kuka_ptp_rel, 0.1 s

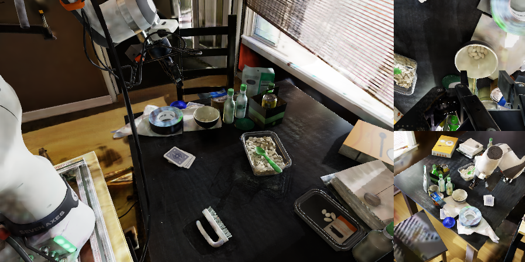R joints -2 4 37 -136 -38 143 69, 469 264 246, 32 -18 -93, 9 98 -15, 41. Camera 163 -396 631, 38 66 -65, 85 -52 -2

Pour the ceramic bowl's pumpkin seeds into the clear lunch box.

PTP_REL {A1 1.14, A2 2.44, A3 -0.91, A4 1.48, A5 -4.36, A6 -0.45, A7 3.78}
GRIP(42.1)
